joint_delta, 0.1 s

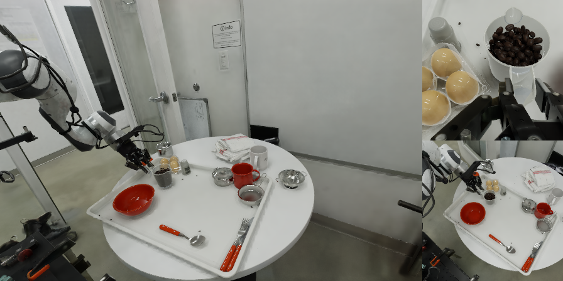R joints 31 59 2 -81 -47 110 -38, 605 211 91, 12 -69 -71, -98 -17 0, 26. Camera 136 -516 578, 72 54 -43, 54 -83 -14

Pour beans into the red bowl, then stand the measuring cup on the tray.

R502460500464497492498474
